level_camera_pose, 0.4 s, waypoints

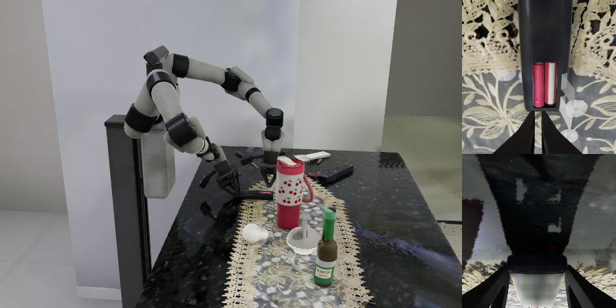R 20 778 1717, 48 87 -7, 14 0 99, 43. L 142 737 1693, -3 100 0, 15 0 99, 5. Camera 800, 0 34 94, 100 0 0
R505695679548587493514500599043 L535684673497600500515500599005

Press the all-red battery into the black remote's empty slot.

R505695679548587493514500599031 L536685673497600500515501599004
